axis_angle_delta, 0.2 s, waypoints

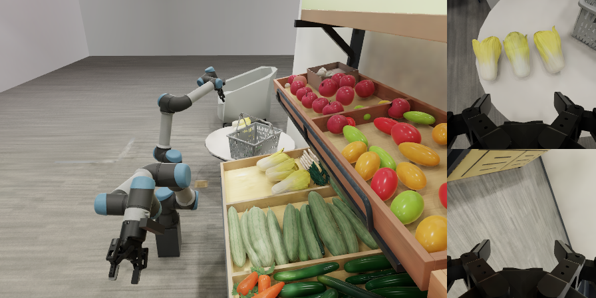R 51 -1158 411, -8 -83 -55, -41 -48 77, 85. L 400 775 348, 43 8 -90, -7 -99 -12, 85. Camera 304 -1731 1091, 3 90 -44, 100 -4 0

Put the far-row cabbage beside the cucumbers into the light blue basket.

right position: 12.5 4.7 0.5; rotation: 0.30 -0.33 0.89 7.6
left position: 0.0 0.1 0.0; rotation: 0.83 0.40 -0.39 0.4; gripper: 8.5
